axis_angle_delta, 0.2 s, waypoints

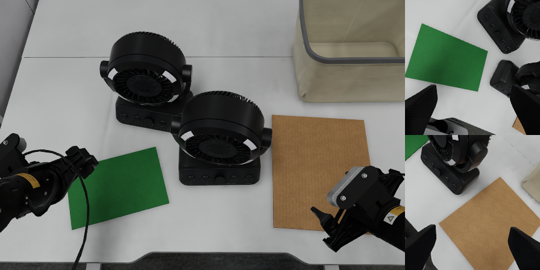R 197 -223 234, 56 32 -76, 67 -72 19, 85. L 225 255 243, 50 -16 -85, 49 -76 43, 86. Camera 0 3 854, 45 2 -89, 2 -100 -2

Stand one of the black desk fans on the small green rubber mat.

right position: 3.1 1.8 0.1; rotation: -0.45 -0.05 0.89 9.0; gripper: 8.5
left position: 3.4 -3.1 -0.3; rotation: -0.69 0.52 0.50 12.8; gripper: 8.4
